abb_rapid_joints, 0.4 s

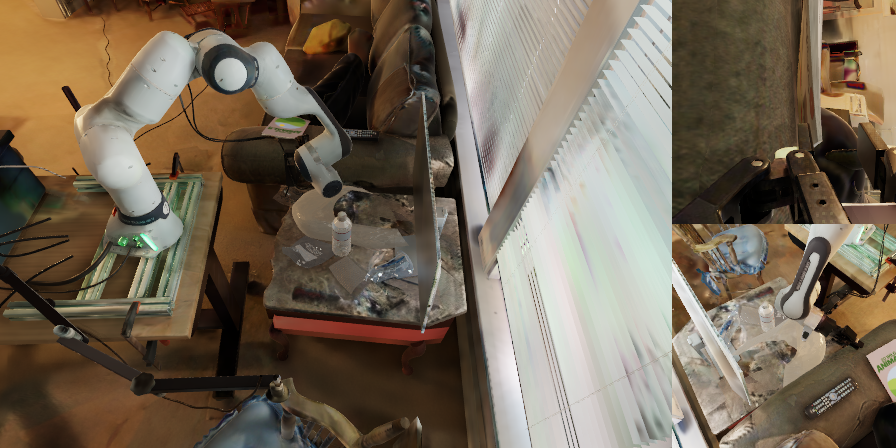R joints 31 53 -11 -109 92 96 -65, 404 420 182, -35 91 -22, 1 24 97, 31. Camera 508 -715 1112, 2 63 -78, 100 -3 0
MoveAbsJ [31.4,53.2,-10.8,-109.4,92.2,95.7,-64.5], vmax, fine, tool0;
g_MoveTo 31.4;

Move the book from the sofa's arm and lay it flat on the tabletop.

MoveAbsJ [31.2,53.2,-10.2,-109.1,92.5,97.6,-62.4], vmax, fine, tool0;
